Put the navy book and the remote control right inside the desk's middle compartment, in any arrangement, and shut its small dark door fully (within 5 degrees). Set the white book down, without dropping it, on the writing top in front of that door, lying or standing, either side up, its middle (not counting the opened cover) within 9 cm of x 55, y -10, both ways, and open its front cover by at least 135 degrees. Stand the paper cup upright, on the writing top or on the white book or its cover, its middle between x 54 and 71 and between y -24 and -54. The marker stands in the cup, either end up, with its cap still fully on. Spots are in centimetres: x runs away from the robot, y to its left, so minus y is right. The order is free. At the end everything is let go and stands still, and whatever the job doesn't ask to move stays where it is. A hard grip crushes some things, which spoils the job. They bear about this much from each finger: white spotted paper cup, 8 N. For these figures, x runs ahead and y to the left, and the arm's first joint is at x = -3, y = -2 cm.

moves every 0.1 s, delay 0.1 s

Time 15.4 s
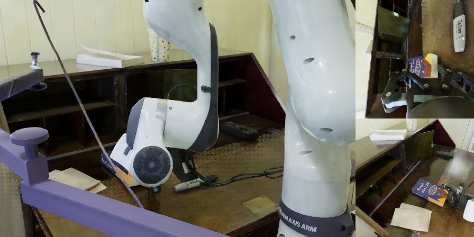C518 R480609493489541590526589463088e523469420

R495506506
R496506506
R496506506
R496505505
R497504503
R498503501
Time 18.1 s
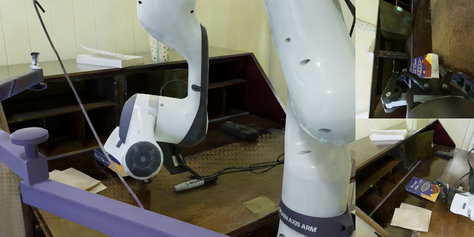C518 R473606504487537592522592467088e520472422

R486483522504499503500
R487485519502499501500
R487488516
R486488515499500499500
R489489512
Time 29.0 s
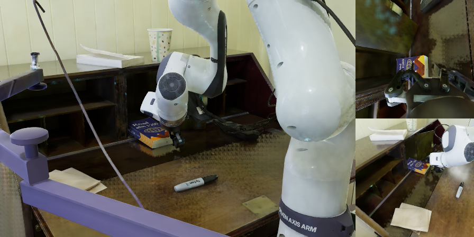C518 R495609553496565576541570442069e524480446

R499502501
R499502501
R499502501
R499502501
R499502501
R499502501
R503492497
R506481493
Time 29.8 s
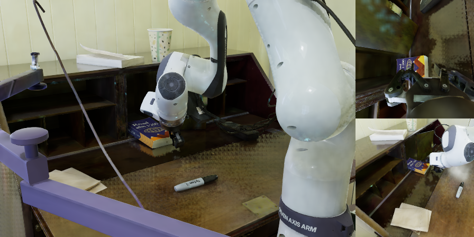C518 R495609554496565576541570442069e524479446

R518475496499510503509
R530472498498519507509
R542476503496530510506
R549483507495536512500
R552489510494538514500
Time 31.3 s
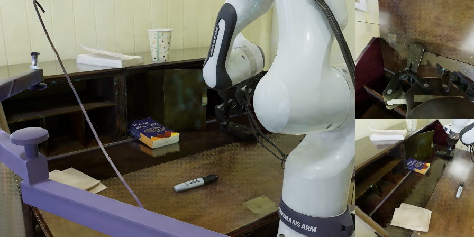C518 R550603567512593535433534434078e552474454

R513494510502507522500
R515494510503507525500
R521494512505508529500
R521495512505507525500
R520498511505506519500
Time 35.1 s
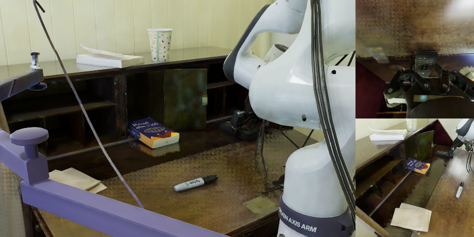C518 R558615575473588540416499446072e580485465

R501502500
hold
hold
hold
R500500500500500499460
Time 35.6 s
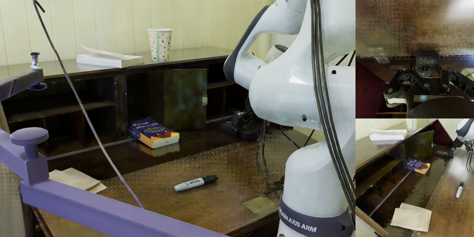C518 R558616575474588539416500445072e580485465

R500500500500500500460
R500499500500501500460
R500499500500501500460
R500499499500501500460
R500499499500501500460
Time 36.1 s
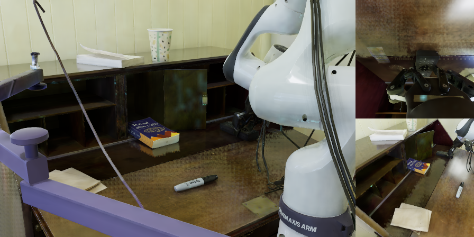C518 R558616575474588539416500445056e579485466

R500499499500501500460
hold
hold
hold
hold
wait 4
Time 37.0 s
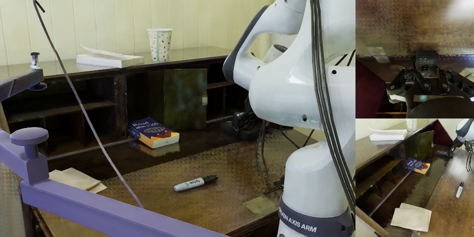C518 R558616575475588540416500446056e579485465

R500490499
R500479499
R490470487499501499490
R479463474499501498490
R462466455498502497490
R450470441498503496490
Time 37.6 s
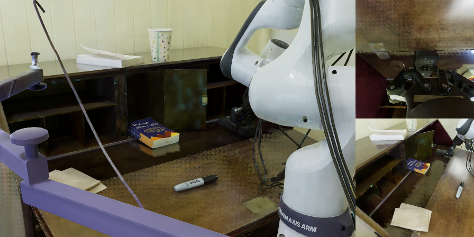C518 R555610574476588541415501447056e576481462

R439475443499502497490
R434479449499501499490
R429481464500499502490
R428482476500498504490
R425484487500497505490
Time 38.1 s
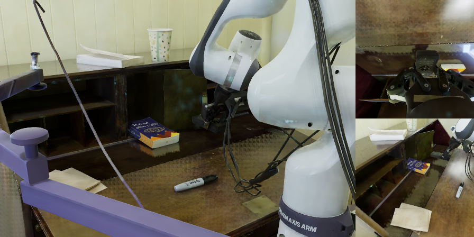C518 R531604559477589540415501447056e564472453

R422485493500496506490
R421488504501497505490
R421491516502497503490
R422497532504498501490
R422504543504498499490
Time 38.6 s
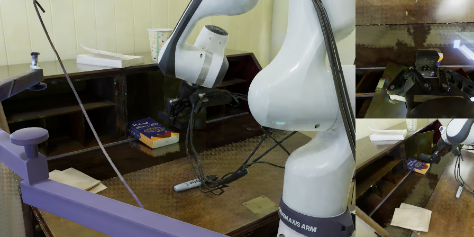C518 R499598556470587540417497444056e552473452

R442517542503499499490
R462529538
R481533531
R492532528
R496522523
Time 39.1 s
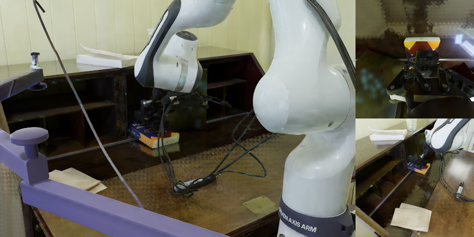C518 R480602565470586542418499443056e540480458

R495514517
R494507512500499499515
R495504509500499499515
R496504507500499500515
R497505505499499500509
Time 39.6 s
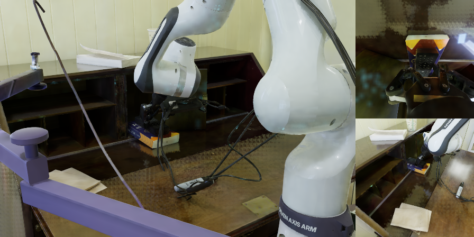C518 R480606569471585543417500444066e538485462

R498507504
R499507502
R500505501
R501502500
hold
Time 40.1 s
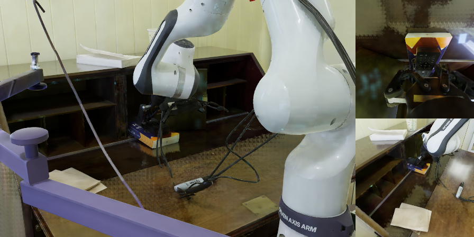C518 R479607570471586543418500443071e538486463

R500498498
R499498497
R499498497
R500499497
R501499498
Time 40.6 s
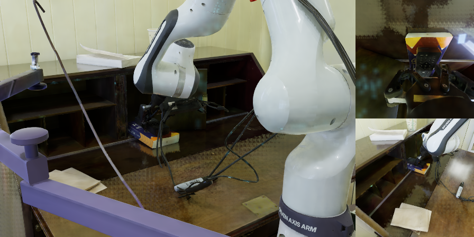C518 R479607570471586542418500443071e538486464

R501499498
R501499498
R501499498
R501499498
R501499498
R501499498
R501499498
R501499498
R501499498
R501499498
R501499498
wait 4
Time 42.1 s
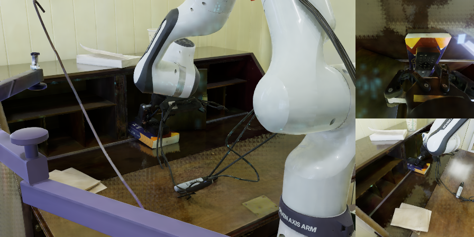C518 R479607570471586542418500443071e538486463

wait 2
R503500497
R506499493
R514498481
R521495471
R527493464
R531491460
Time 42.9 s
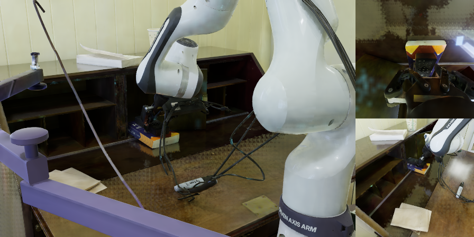C518 R482608564471587540418498443071e541483461

R532490459503500500500
R533494459503500500460
R532498459503500500460
R526500469503500500462
R520513478503500500471
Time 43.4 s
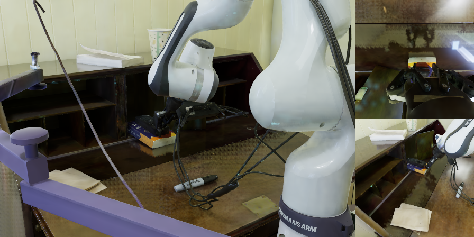C518 R493607549470587539418498443052e549476456

R515524486504500500481
R508521494504500500491
R501519504504500500500
R495514512504500501500
R490508520504500501500
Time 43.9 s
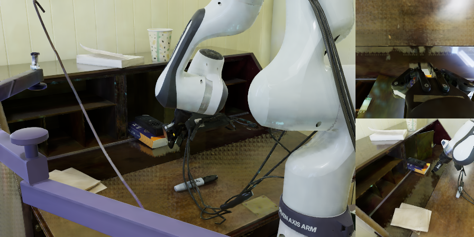C518 R498614541471588539418499443028e552476457

R486504526504500501500
R484502530504500501500
R483502532504500501500
R483503532503501501500
R482504533
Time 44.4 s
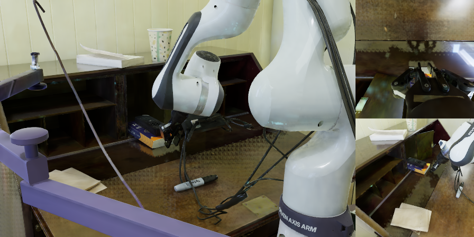C518 R495614545471587541418500442029e550478459

R482504534502501502500
R481503535502501502500
R481504535502501502500
R480503536503502502500
R479503537503502502500
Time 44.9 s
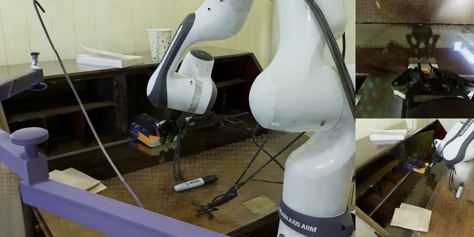C518 R491614553470586542419500442029e547481462

R478503537503502503500
R478503537503502503500
R479503537503502503500
R479504538503502503500
R479504538503502503500
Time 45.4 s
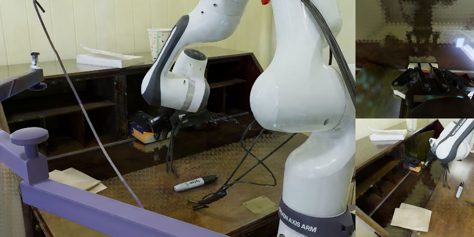C518 R485613561469584544419501441029e544485465

R479505537503502503500
R479506537503502503500
R479506536503502503500
R478506536504502503500
R478506536504502504500
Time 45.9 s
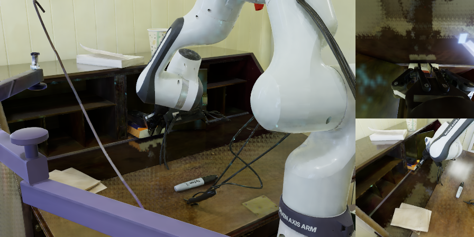C518 R480612569467582546419500441029e542489468

R479506536505502504500
R483507530504502503500
R484507528504502503500
R485506526504502503500
R486506526504502503500
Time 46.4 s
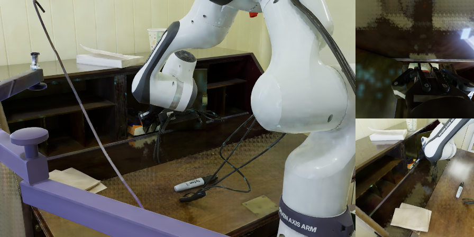C518 R475612575465580549419500441029e540493470

R488506524504502503500
R489506522504502503500
R489506522504502503500
R488505522505502503500
R488505521505502503500
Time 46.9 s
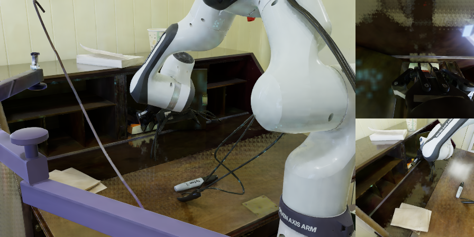C518 R473612579464579550419500442029e539496472

R489505520505502503500
R491505517504502502500
R492505516504502502500
R493505514504502502500
R494505514504502502500
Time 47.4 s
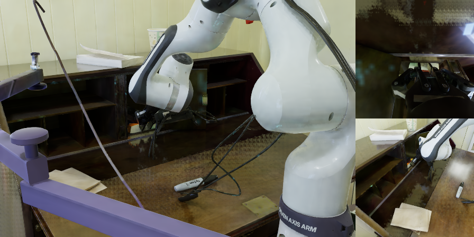C518 R472612581463578551419499442029e539498473

R494505513504502502500
R495505512503502502500
R496505509
R498503506
R499500503
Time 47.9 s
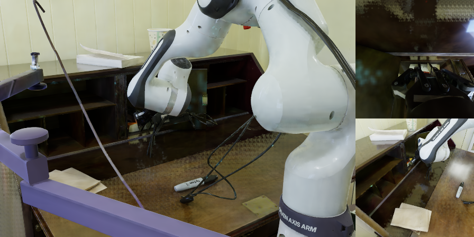C518 R470613584463576554418500443029e538501474

hold
R501497498
R501498498
R501498497
R501498497
R501498497
R501498497
R501498497
R501498497
R505496492499499499500
R509493487
R520487472496499497500
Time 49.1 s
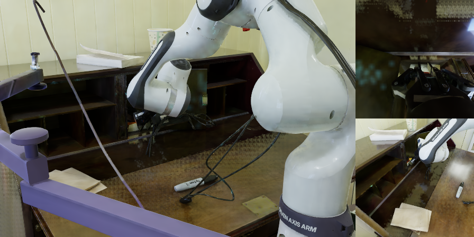C518 R470613585463575554418500443029e538501474

R531482458494500496500
R541470450491500495470
R546459446488501494470
R548444453484502494474
R549432461481503493484
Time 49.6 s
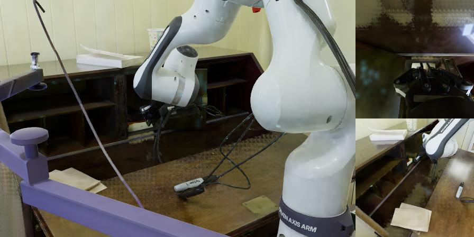C518 R478604575465579550417500444010e542489467

R550424475482505494494
R548421485484506495500
R548425498488507497500
R547432510491508498500
R546437522493508499500
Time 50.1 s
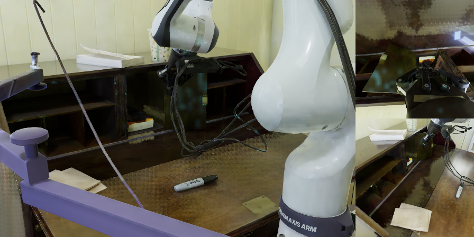C518 R495575571473588538413495450000e549471449

R546440531495508499500
R544453541496506498500
R542464549498505497500
R537487559498504496500
R532507568499503494500
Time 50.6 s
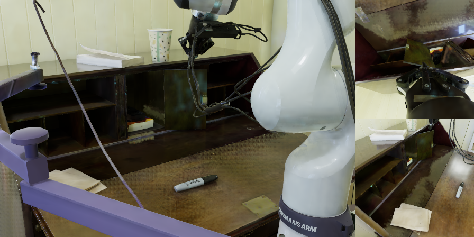C518 R514552583478589539409495459000e553469446

R522520562499501495500
R514525554499500495500
R506520536498499497500
R501512522498499498500
R499506512
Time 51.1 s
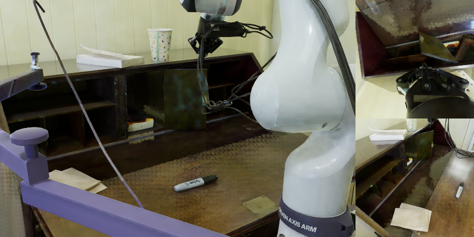C518 R522556600484590541407500462000e552477458

R499503507
R500504505497499499500
R500505504497499499500
R500506504
R500505504
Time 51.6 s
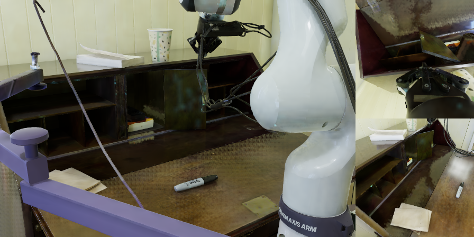C518 R522555601484590540408500462000e552478460

R500504503
hold
hold
R501498499
R501498498
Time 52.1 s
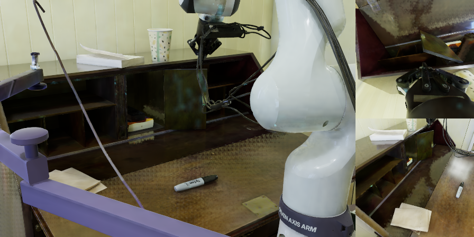C518 R522557603484591539408500462000e552480462

R500499498
R500499497
R500499497
R500499497
R500499497
R500499497
R500514498
R499528498
R499537499
R499540502
R500529492
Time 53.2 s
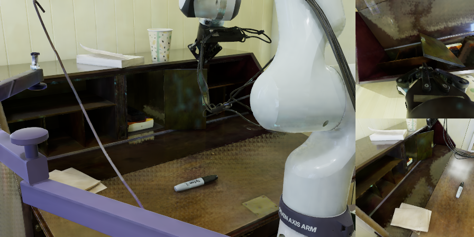C518 R523563601485592536408500462000e552480462

R502517480503499501500
R501507465503499501500
R500499453503499501500
R500498455
R497497451503497502500
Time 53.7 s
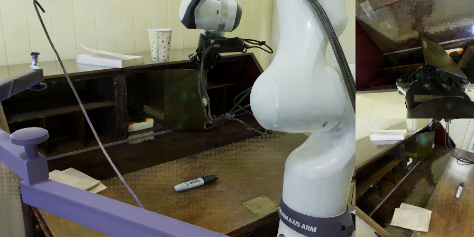C518 R523569595485592537407500462000e552478459

R494498449505495503500
R494498456505495503500
R491499456507490504500
R489498458509485505500
R486498459512482507500
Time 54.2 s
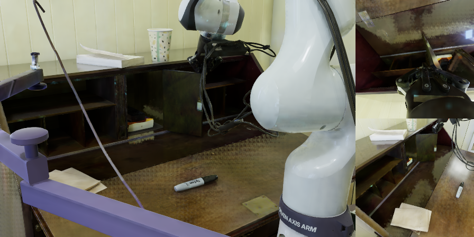C518 R520569581480590539411499455000e554470448

R486498460513481507500
R486498463513481508500
R486499466513481507500
R485499469514481508500
R484500472514482508500
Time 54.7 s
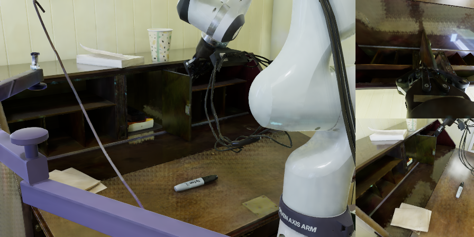C518 R510568568458581542425496434000e556466440

R479500475514483509500
R474499477513484510500
R468501481512488510500
R464505485512493510500
R475506489509497507500
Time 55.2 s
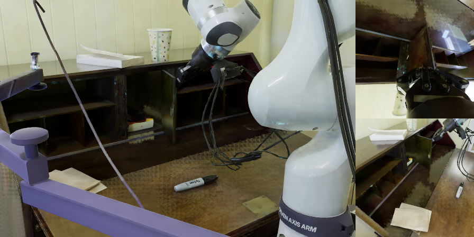C518 R498568560439567543441498419000e556465438

R474514495506502505500
R473521501504506504500
R473524505504508502500
R470529512503511500500
R469532518501514498500
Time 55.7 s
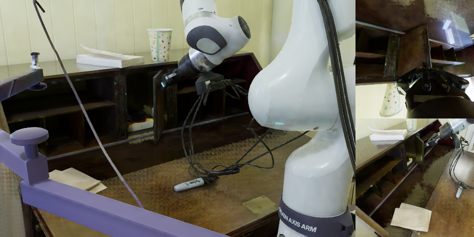C518 R485571557433557548441498420000e553466441

R473531520500514497500
R474530524499513496500
R478527526499512496500
R482525527499511496500
R487523524499510495500
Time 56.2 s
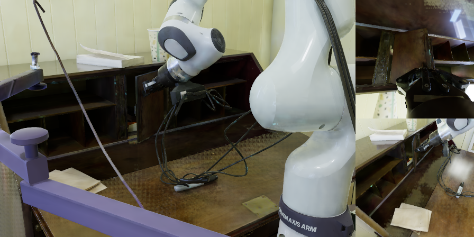C518 R473576561438555556432498427000e548471449

R492521521498508495500
R495519517498507495500
R497517514498506495500
R500516511498505495500
R501515509498504494500
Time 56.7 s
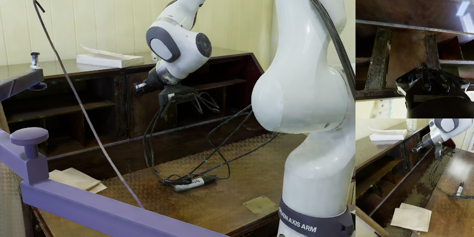C518 R467578569441554561427498432000e542477455

R502515508497504495500
R502515508497504495500
R502515507497504495500e486510506
R502515505497504495500e486509505
R503515502497504495500
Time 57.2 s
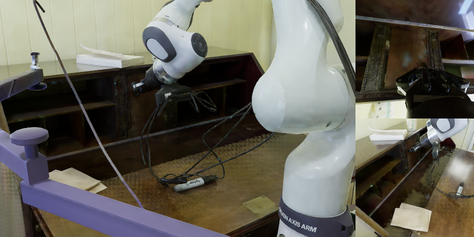C518 R465579572442554562426499432000e541479457

R503514502497503496500
R504513502497503496500
R504513503497503497500
R504513503497503497500
R504512502497503497500
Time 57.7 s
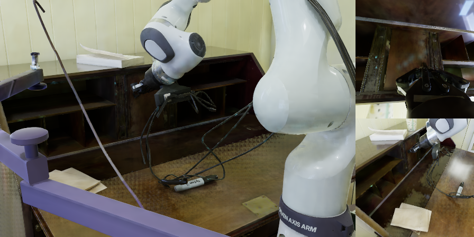C518 R465580572444555562426500433000e539480457

R503509502498502498500
R502505501
hold
hold
R500497500
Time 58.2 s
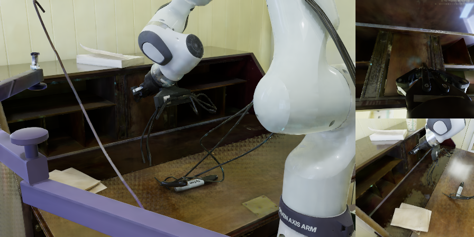C518 R466583572447558562424500435000e538481458

R500497500
R500497500
R500497500
R500497500
R500497500
R500497500
R500497500
R504494494
R508490489
R519480479501500500540
R529471470502500501540
R541457474503500502540
R550445481505500504540
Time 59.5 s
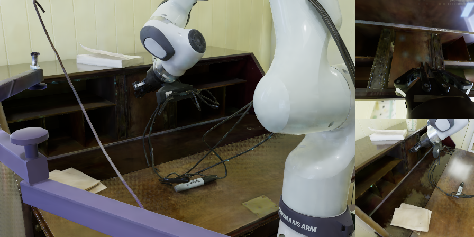C518 R469577571447557563424501435017e540478455

R552437494505500505540
R550435502504500505540
R544437506501501504540
R538440508500501504539
R532444507499501504530
